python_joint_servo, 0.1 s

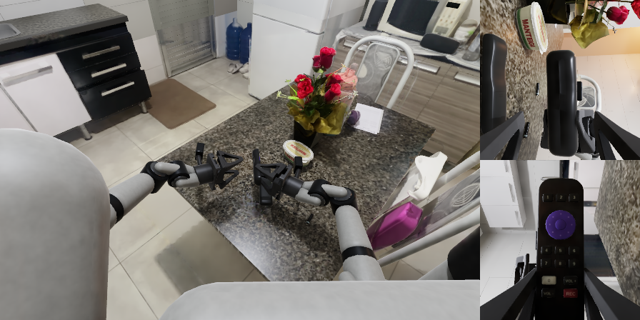R joints 9 -3 9 -88 62 64 -25, 543 -8 137, 55 84 -1, 0 -1 -100, 38. L joints -23 32 -36 -68 99 40 -32, 556 59 147, 43 -89 -17, -2 -19 98, 61. Torso joints 693. Base. Camera 67 60 685, 69 -1 -72, -1 -100 1
right.servo_j([0.151, -0.049, 0.154, -1.530, 1.089, 1.120, -0.437])
right.gripper.move(0.038)
left.servo_j([-0.407, 0.553, -0.637, -1.180, 1.725, 0.696, -0.560])
left.gripper.move(0.061)
torso.move(0.693)
base.move(0.000, 0.000, 0.000)

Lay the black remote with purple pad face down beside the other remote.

right.gripper.move(0.026)
left.servo_j([-0.375, 0.539, -0.623, -1.182, 1.747, 0.676, -0.586])
left.gripper.move(0.063)
